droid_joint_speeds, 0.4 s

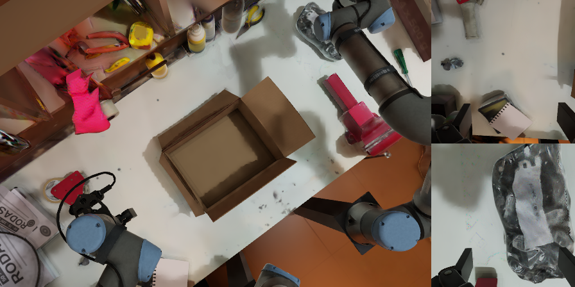R joints -108 -131 -76 -63 94 -18, 658 -592 177, 1 6 -100, 0 -100 -6, 87. L joints -63 -91 -101 -74 97 28, 500 401 380, 0 13 -99, -3 -99 -13, 87. Camera 430 92 1373, 10 -7 -99, -59 -81 0

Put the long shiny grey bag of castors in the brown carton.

[-0.02, -0.12, 0.09, 0.03, -0.11, -0.37, 0.00, 0.00, 0.00, 0.00, 0.00, 0.00, 0.00, 0.00]
